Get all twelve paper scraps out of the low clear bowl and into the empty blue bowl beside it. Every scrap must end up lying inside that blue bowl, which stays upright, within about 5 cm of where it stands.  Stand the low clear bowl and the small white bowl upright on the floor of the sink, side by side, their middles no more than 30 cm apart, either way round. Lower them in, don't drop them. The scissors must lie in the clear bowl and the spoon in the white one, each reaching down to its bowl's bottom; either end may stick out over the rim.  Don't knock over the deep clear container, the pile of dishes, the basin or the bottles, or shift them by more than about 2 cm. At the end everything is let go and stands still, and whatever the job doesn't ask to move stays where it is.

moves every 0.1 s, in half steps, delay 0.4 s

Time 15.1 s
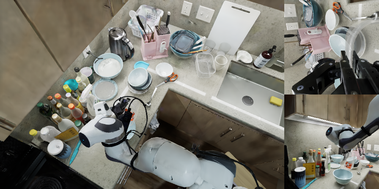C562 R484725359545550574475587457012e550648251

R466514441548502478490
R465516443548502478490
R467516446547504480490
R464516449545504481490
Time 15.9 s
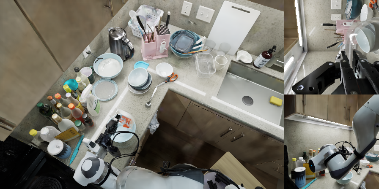C562 R471729336546498589504600500012e532661241

R470520452540504486490
R469520454539504488490
R476516462533504491490
R482510469528506496490
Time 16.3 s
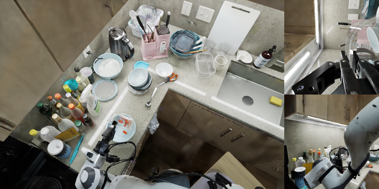C562 R467732330544478587513598518012e524672238

R488504479519506498490
R495500487514506501490
R498496489510504502490
R500496490510504502490
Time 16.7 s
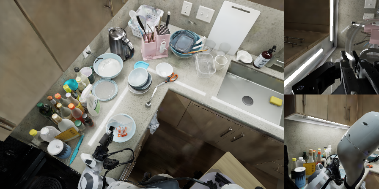C562 R463735324541463583520593531012e518682235

R500496490508504502490
R501498488508504502490
R500500490506504501490
R500504492
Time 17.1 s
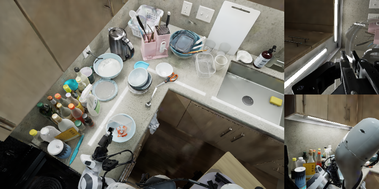C562 R462736323541459581521591535012e516686234

R501504496
hold
hold
hold
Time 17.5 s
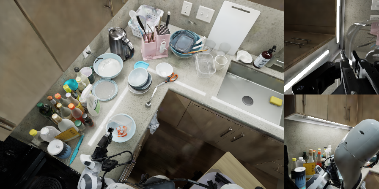C562 R462735322543457580521590537013e516687234

hold
hold
R508492510495500503490
R511484517489500506490
